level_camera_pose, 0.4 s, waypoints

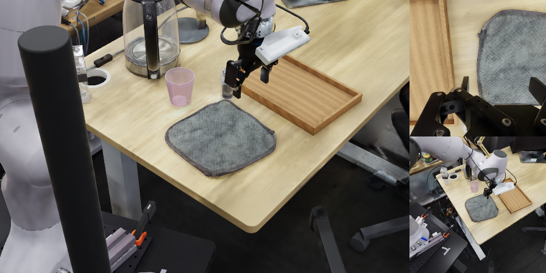R 111 861 1137, 0 100 0, -75 0 -66, 88. Camera 969, 0 66 75, 100 0 0
R528715534500600500425500434088

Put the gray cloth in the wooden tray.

R531737540500600500425500434045
